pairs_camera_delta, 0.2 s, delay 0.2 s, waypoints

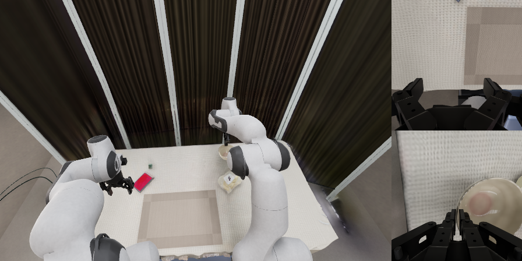R 205 85 1231, 4 81 58, 4 58 -81, 5. L -363 302 881, 4 82 56, 100 -6 2, 85. Camera 1086, -4 -70 -71

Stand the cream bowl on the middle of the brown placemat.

R: position x=+0 y=-2 z=+2 rotation rx=+0.6 ry=+0.3 rz=+0.3 grip=-5 | L: position x=+1 y=+1 z=+0 rotation rx=+0.2 ry=+0.1 rz=-0.2 grip=+1
